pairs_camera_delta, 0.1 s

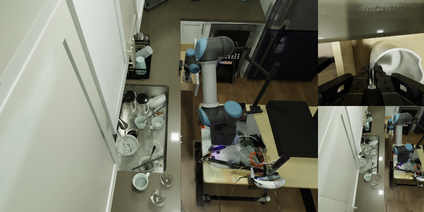R 242 -247 2012, 0 57 82, 14 -81 57, 6. Camera 1425, 0 -58 -82

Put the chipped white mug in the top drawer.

position x=+0 y=+2 z=+3 rotation rx=+0.0 ry=+0.0 rz=+0.1 grip=-6
